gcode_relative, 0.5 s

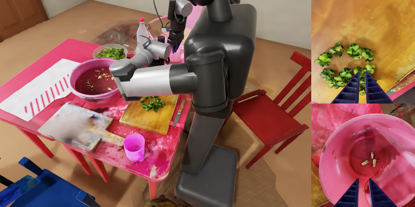R 245 -356 158, 12 -5 -99, -37 -93 0, 19. L 242 -33 77, -1 -1 -100, -74 -67 1, 12. Camera -8 623 793, 24 -62 -75, -93 -37 1

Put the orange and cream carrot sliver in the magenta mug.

T1 G91 G1 X0.0 Y0.0 Z0.0 A0.0 B0.0 C0.0 S19.8
T2 G91 G1 X0.8 Y1.8 Z-13.3 A0.1 B0.0 C0.3 S2.6
